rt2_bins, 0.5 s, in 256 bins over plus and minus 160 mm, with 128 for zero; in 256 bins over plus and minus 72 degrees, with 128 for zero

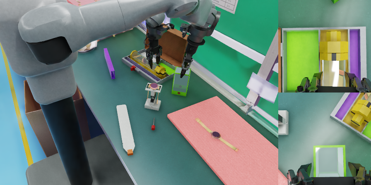R 584 -84 127, -12 12 -99, 71 70 0, 73. L 555 119 54, 2 -10 -99, -99 -16 0, 45. Camera -64 -776 793, 38 65 -66, 87 -50 0

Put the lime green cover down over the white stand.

0 128 128 127 128 128 128 132 128 128 120 128 127 128 79
